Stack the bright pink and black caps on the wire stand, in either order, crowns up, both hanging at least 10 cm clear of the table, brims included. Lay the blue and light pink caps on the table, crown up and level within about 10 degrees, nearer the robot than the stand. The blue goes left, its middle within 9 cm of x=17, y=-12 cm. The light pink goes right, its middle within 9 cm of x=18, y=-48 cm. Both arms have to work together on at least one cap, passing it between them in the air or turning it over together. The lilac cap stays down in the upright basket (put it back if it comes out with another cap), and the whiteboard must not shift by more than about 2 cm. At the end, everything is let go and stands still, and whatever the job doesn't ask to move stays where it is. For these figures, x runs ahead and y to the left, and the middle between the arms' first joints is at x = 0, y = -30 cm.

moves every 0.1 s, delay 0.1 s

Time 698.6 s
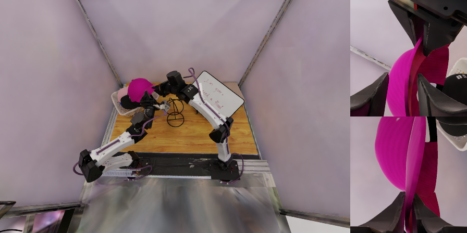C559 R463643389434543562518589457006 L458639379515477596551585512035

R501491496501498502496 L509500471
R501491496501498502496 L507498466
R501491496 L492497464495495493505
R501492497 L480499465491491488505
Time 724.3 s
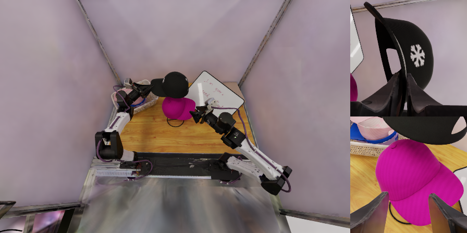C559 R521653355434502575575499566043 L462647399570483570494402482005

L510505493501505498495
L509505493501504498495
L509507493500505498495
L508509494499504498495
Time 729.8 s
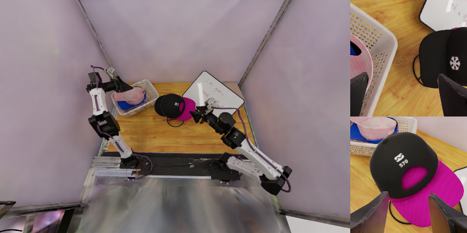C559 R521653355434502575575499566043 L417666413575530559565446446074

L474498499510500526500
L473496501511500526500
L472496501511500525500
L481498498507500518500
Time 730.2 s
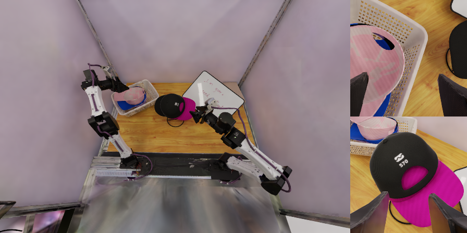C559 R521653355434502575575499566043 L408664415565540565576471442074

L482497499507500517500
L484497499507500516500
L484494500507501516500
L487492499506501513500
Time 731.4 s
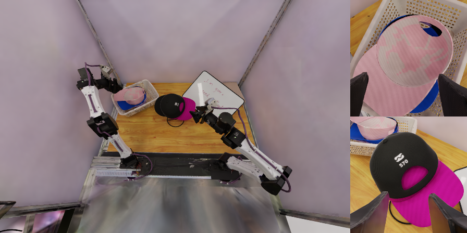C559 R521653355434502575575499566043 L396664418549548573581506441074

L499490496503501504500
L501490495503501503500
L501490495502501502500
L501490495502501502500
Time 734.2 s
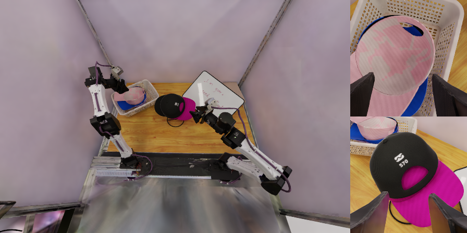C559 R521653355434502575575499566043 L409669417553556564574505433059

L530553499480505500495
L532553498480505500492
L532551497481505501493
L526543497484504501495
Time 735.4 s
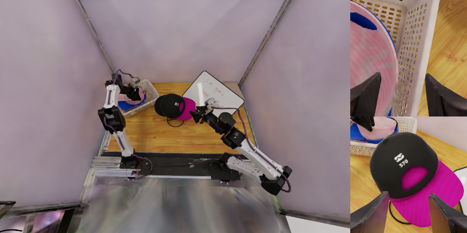C559 R521653355434502575575499566043 L425697415559571540567485427046

L503506504501500502460
L503505502500500501460
L503505500499500501466
L504505499499500501495
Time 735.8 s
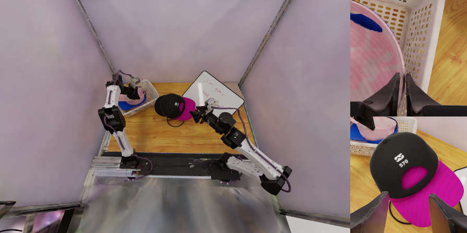C559 R521653355434502575575499566043 L425698416558570541567487427004

L504505499
L503505499
L502502499
R490498500501502500500 L501487499
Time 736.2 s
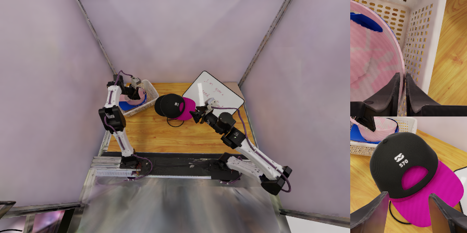C559 R521653355434502575575499566043 L426700417557571541568487427004

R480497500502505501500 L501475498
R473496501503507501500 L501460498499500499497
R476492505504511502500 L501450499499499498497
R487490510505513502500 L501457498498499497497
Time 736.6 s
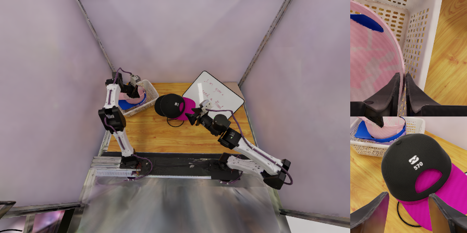C559 R513654353433503574574499567043 L426692417557571542568489428004

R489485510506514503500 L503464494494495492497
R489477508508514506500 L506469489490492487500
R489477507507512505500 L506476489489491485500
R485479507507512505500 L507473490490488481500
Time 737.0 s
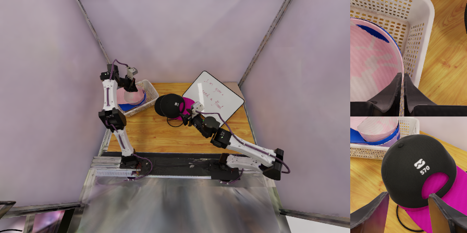C559 R506656354439502579579496561043 L426677418557568546571488431000

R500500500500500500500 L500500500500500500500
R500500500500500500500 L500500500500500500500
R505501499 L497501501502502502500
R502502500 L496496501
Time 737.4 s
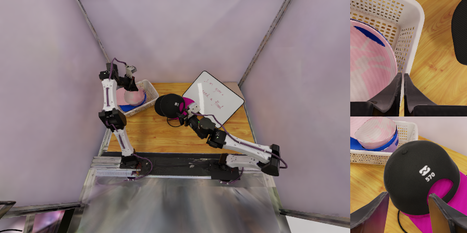C559 R503655354441500581581495559043 L428675416558567546573481434000

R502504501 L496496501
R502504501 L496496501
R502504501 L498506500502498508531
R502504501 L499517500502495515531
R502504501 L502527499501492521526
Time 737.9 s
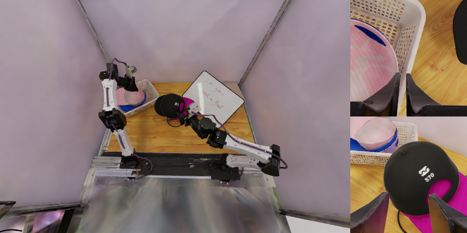C559 R503655354441500581581495559043 L428677416556569546574482435016

R501504500 L503526502503491524500
R501503500 L499523507505489525500
R501502500 L494524509505487526500
L492526509504486526500
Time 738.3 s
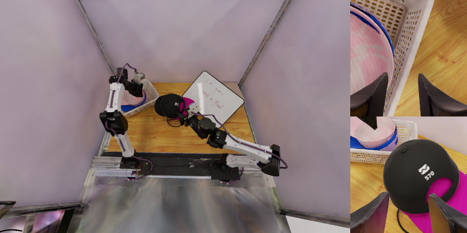C559 R503656354441501581581495559043 L431687413539580545578497438030

L493527509504486526500
L492516509505488519500
L489504509505490512500
L487500512506492506500
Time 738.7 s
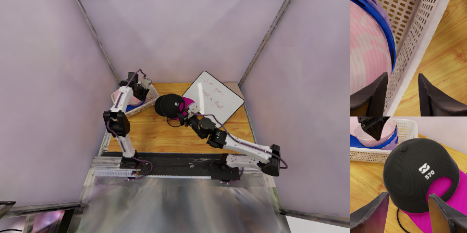C559 R503656354441501581581495559043 L432697412518587546581514443030

L488504512506494504500
L489510512505496502500
L490513510503496501500
L491510511504497501500
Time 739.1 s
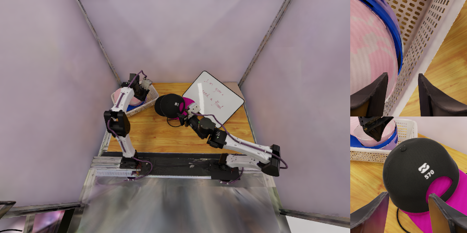C559 R503656354441501581581495559043 L431700414514586549582518446030

L493506510504497501500
L493508508502497501500
L492508508502497501500
L492510508502497501500
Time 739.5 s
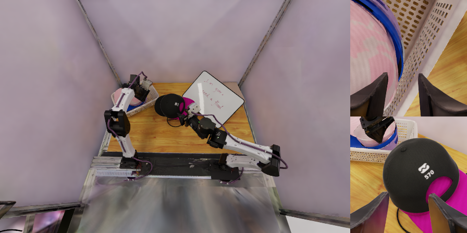C559 R503656354441501581581495559043 L431701416514585551582519446030

L491513507501497501500
L491514507
L491511507
L491510507
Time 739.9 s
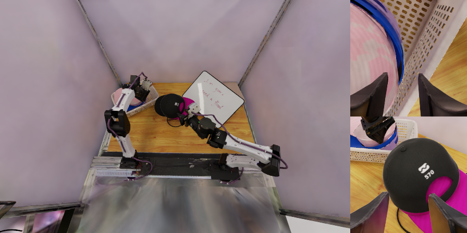C559 R503656354441501581581495559043 L431703416514585552582519446030

L491510505500497501469
L491510504499497501469
L491510504499497501481
L492510503
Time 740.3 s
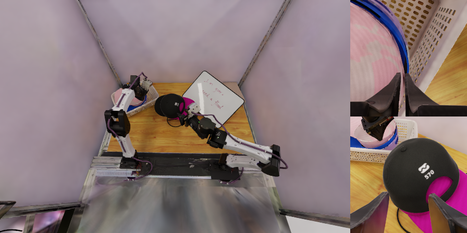C559 R503656354441501581581495559043 L431703417514584553582520447002

L492510503
L494509502
L495508500
L496507498
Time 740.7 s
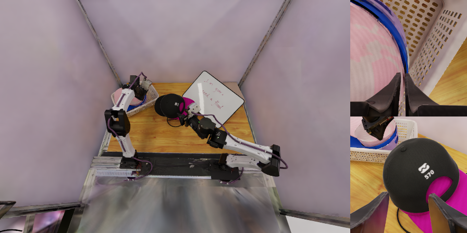C559 R503656354441501581581495559043 L430704419513583554583520448002

L497505496
L497504496
L498504496
L498503496
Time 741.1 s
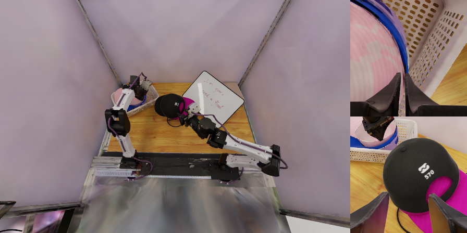C559 R503656354441501581581495559043 L430704419513583554583520448002

L498502496
L498502496
L498502496
L499502496
L500502497
L500502497
L500502497
L500501497
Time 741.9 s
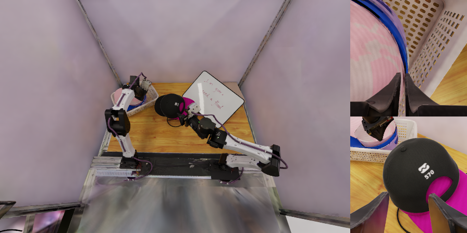C559 R503656354441501581581495559043 L429705419513584553583520448002

hold
hold
hold
L500500500500501500515
L500500500500501500515
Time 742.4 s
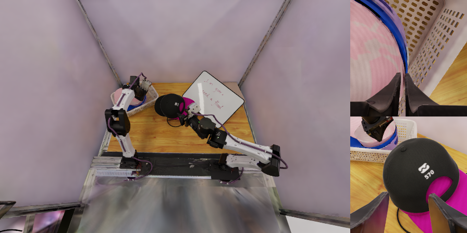C559 R503656354441501581581495559043 L429705418512585552583520448002

L501502502501501500513
L504499508504502499500
L506498511506502498500
L507499514506502498500
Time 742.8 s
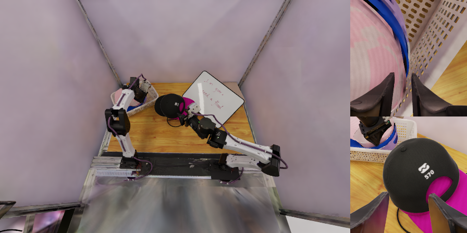C559 R503656354441501581581495559043 L427709415509588547584518449016

L507496515507503498500
L507493517508503498500
L507490517509503498500
L507489516509503498484
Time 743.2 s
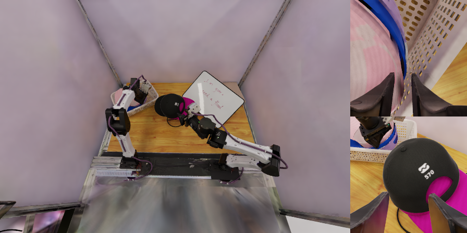C559 R503656354441501581581495559043 L426711414509589546584518449016

L507489516509503498484
L507489516508503498491
L509490512507503497493
L509492508505503497494
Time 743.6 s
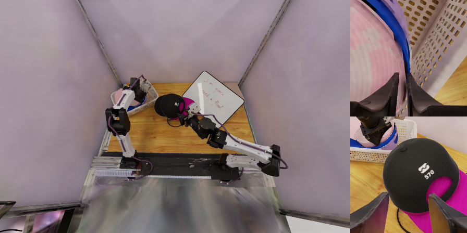C559 R503656354441501581581495559043 L426710417508587549584520450006

L509493506504503497495
L508494504502502497495
L506495501501502497496
L506496500501502497496
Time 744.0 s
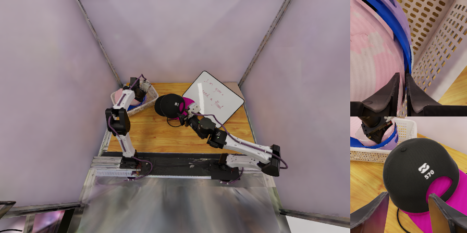C559 R503656354441501581581495559043 L426709418508585552584522450005

L505496500501502497496
L503497499
L499497498
L498498497
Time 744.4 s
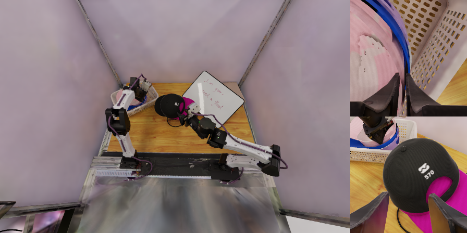C559 R503656354441501581581495559043 L428709419513584552583520448004

L498498497
L498498498
L498498498
L497498498
L497498498
L497499498
L498499499
L498500499
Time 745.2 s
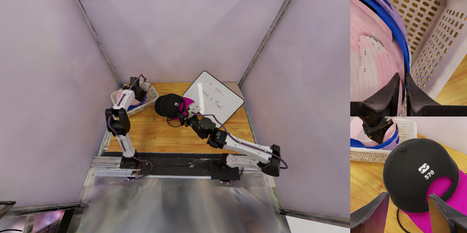C559 R503656354441501581581495559043 L428708419513584552583519448004

L498501499
L498501500
L498501500
L498501500
L498501500
L498501500
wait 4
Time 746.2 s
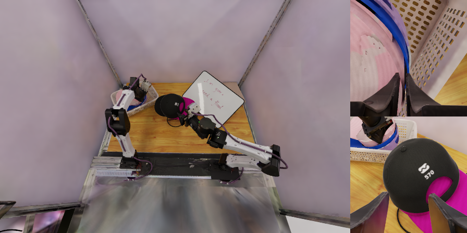C559 R503656354441501581581495559043 L428708418512584552583520448004

hold
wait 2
R493501498501501501500 L500490501
R487502497 L500479501
R481504496502502502500 L500464501
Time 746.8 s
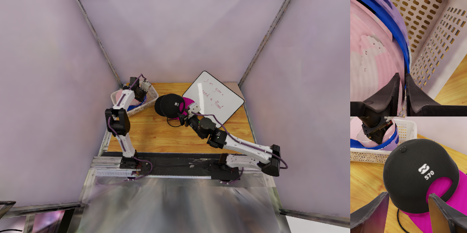C559 R503655354441500581581495559043 L428708418512585552583520448004

R478507495502503501500 L501452502501499499497
R485504497502503501500 L501460504
R487502498502504501500 L501462500499496495497
R488501498503504501500 L501466494496494491497
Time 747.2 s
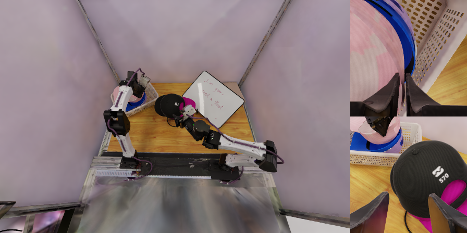C559 R497657353442499581581496558043 L428695418512584553584520449004

R488502498503503501500 L502471495496494490497
R485503496503503500500 L503476493495492485497
R484502497503504500500 L502486488492489481497
R481503495503504500500 L503488486490487477497
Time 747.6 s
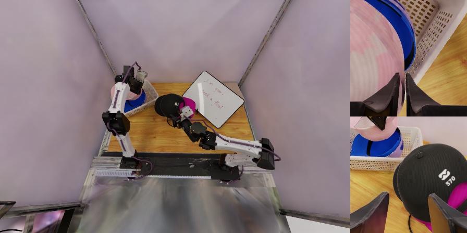C559 R493658352444496583583498556043 L428684416515584553588513455004

R479503495504504500500 L504485487491486475497
R480499496504505501500 L507483488491486474497
R481495496505505503500 L508482487492486473497
R480492496505505503500 L509482488491486473497
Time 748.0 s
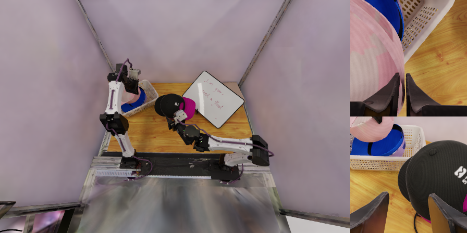C559 R487662351446495584584496553043 L426678410524584549594492468004

R480490495505504504500 L509482487491486472497
R479488495505504504500 L509477488493486472497
R480489494504504504500 L509475489493486472497
R479491494504504504500 L509472490494486472497
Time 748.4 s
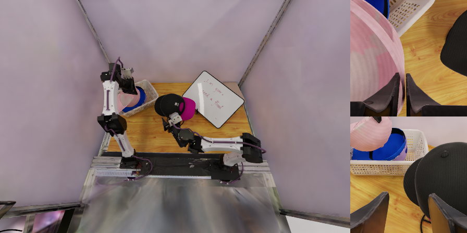C559 R481663350449491586586496551043 L426674405534582546594469485004

R479492494504504503500 L509466491495487471497
R479493494504504503500 L508463493496488470497
R479494494504504502500 L507461493496489470497
R478494493504504502500 L507461494496490469497
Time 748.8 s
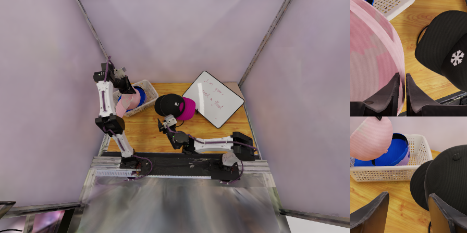C559 R474663349453488587588498547043 L426667402545576548586448502004

R478494493504504502500 L508465495495490469497
R478495493504504502500 L508468496494491468497
R479496493504504502500 L507468496494491468497
R479496493504504502500 L506464496495491468497
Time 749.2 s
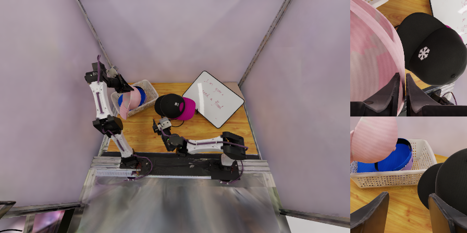C559 R468664348456484588590499544043 L426658400555566551570430515004

R478496492504503501500 L505461496496491468497
R478496492504503501500 L505459494497491468497
R478497491504503501500 L505456493498491468497
R478498491504503501500 L504454493499490469497
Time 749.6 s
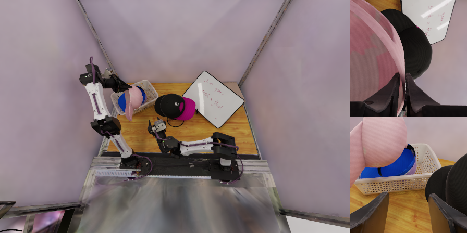C559 R462664347460480589591501541043 L426652398563556554547417530004

R477500491503503500500 L502452495500490470497
R479500492503503500500 L500454497499491472497
R481499492503503499500 L498458499499493474497
R484499492503503499500 L498464500499494477497
